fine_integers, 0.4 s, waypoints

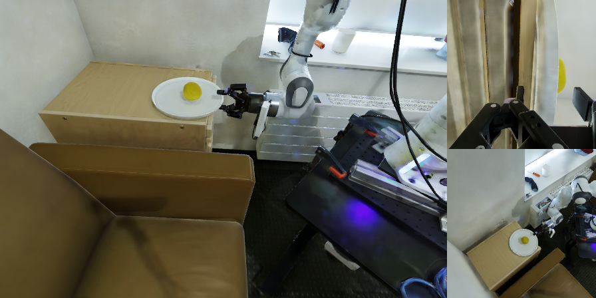R 590 153 -17, 74 67 1, -1 0 100, 56. Camera 110 639 449, 45 -51 -73, -70 -72 7
58976,15301,-1708,7663,17161,17289,5622

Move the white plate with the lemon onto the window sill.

59533,15448,-2200,7854,17130,17120,1647
